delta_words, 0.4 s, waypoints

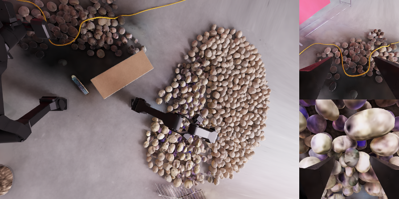R 462 802 -221, -4 100 2, -68 -1 -73, 71. L -345 582 287, 2 66 75, 100 0 -2, 86. Camera 861, 23 97 -5, 97 -23 0

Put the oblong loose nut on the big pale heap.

R up 16 away 4 tipaway 0 L right 0
